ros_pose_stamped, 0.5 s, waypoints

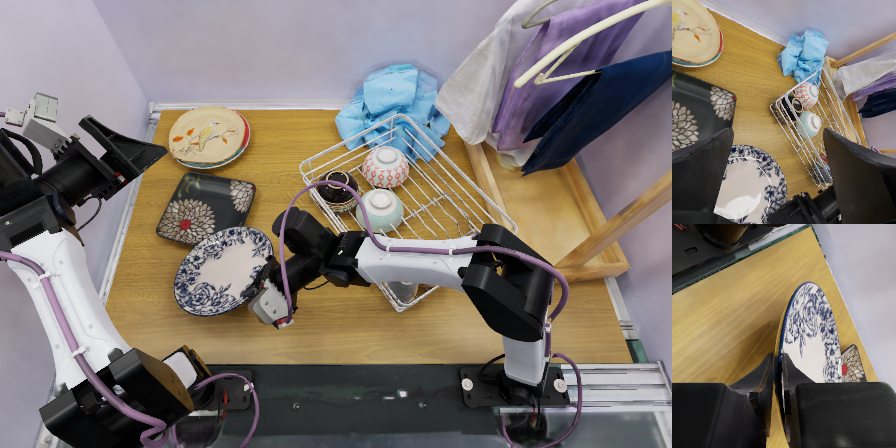R 151 204 118, -38 81 -44, 50 58 64, 7. L 315 352 328, 88 -39 -26, -11 -72 68, 86. Camera -111 42 853, 49 -1 -87, -1 -100 0
right_pose: {position: {x: 0.1512, y: 0.2039, z: 0.1179}, orientation: {x: -0.143, y: -0.836, z: -0.436, w: 0.300}}
right_gripper: {position: 0.0070}
left_pose: {position: {x: 0.3151, y: 0.3517, z: 0.3277}, orientation: {x: 0.780, y: 0.148, z: 0.501, w: 0.344}}
left_gripper: {position: 0.0855}

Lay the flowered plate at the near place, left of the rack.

right_pose: {position: {x: 0.1395, y: 0.2623, z: 0.1105}, orientation: {x: -0.004, y: -0.845, z: -0.467, w: 0.261}}
right_gripper: {position: 0.0000}
left_pose: {position: {x: 0.3151, y: 0.3517, z: 0.3277}, orientation: {x: 0.780, y: 0.151, z: 0.499, w: 0.346}}
left_gripper: {position: 0.0862}
